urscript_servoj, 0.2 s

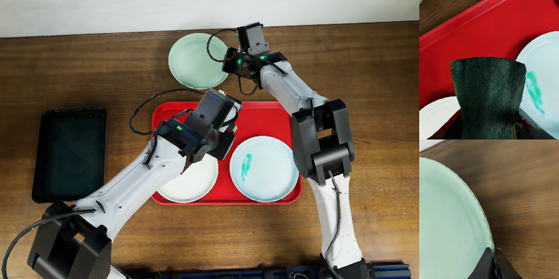R joints 17 141 113 -23 -6 34, 595 -52 59, 57 28 -78, -10 -91 -40, 3. L joints -38 96 71 -35 -2 -3, 333 -1 153, 41 -28 -87, -55 -84 1, 37. Camera 21 21 916, 37 0 -93, -4 -100 -2
servoj([0.2902, 2.4695, 1.9683, -0.3929, -0.1007, 0.5951]) # right
rq_move(246) # right
servoj([-0.6588, 1.6709, 1.2471, -0.6186, -0.0366, -0.0605]) # left
rq_move(154) # left

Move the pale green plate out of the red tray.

servoj([0.2955, 2.5217, 1.9589, -0.3575, -0.0729, 0.6136]) # right
rq_move(255) # right
rq_move(255) # left
